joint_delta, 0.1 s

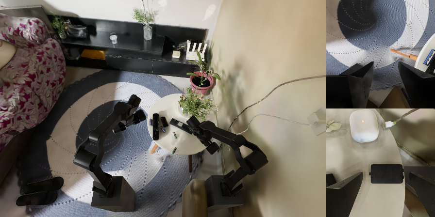R joints 31 94 53 -47 22 87, 264 -228 22, 21 -31 -93, -83 -56 -1, 76. L joints -22 96 75 -59 -11 -51, 326 215 102, 23 12 -97, 50 -87 1, 39. Camera -139 42 959, 56 -2 -83, -1 -100 2

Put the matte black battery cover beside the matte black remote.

R499511488521499496499 L500500500500500500499
